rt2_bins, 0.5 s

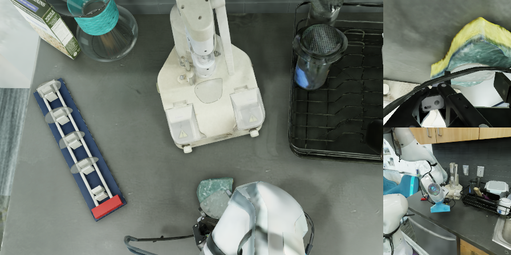R 446 33 33, 55 37 -75, -56 83 0, 60. Camera 323 -10 888, 31 11 -95, 3 -99 -10

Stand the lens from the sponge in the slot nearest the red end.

0 129 128 128 128 128 128 119
